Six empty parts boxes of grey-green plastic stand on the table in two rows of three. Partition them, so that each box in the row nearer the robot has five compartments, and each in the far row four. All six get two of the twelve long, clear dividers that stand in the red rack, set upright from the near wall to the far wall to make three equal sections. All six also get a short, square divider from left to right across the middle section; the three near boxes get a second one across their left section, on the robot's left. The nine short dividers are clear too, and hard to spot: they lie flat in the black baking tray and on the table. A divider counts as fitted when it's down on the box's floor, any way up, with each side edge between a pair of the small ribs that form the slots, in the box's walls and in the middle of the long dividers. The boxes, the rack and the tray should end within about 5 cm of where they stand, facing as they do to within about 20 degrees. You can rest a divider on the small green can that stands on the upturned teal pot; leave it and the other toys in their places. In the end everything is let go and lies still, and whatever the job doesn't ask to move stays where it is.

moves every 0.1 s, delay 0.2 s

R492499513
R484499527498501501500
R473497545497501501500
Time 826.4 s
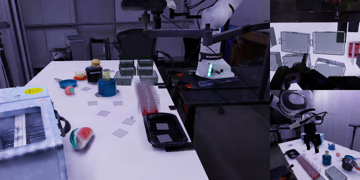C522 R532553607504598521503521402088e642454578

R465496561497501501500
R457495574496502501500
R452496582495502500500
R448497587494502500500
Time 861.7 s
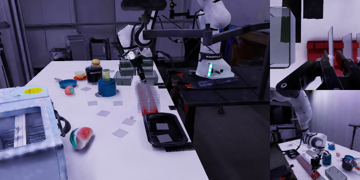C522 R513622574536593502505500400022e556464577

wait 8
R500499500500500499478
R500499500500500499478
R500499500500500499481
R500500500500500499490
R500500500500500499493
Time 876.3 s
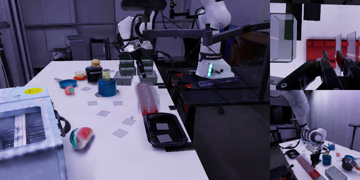C522 R511611571534594501507499400022e564459577

R499509493502503497500
R500506498502503497500
R500503500502503498500
R500502500502503498500
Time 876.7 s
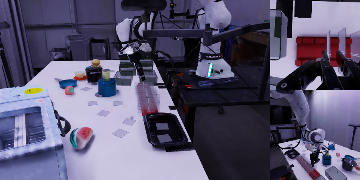C522 R510613566535594501507499400022e562460575

R500502500502502498500
R501502500501502498500
hold
hold
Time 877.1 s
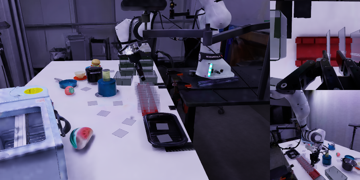C522 R510613565536593501505500400022e561461575

hold
hold
hold
hold
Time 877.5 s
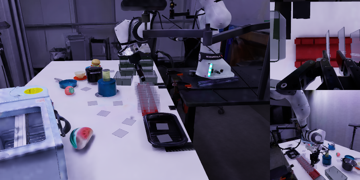C522 R510614565537593502504500400022e560461575

hold
hold
hold
hold
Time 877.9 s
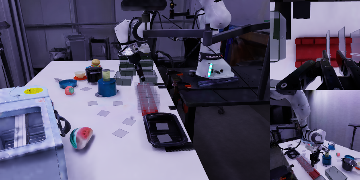C522 R510614565537593501504500400022e560461575

R498502501
R497504501501499501500
R496506501501498502500
R497509501
R497512500
R497513500
R497514500500500501500
